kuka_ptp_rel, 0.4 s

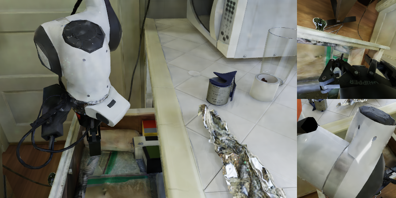R joints -9 20 -9 -152 63 157 -63, 327 -102 -131, 2 30 -95, 27 92 29, 84. Camera 214 -592 319, 42 72 -55, 86 -51 0

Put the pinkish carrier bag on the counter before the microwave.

PTP_REL {A1 0.04, A2 0.08, A3 0.25, A4 0.05, A5 0.36, A6 -0.05, A7 -0.25}
GRIP(84.1)
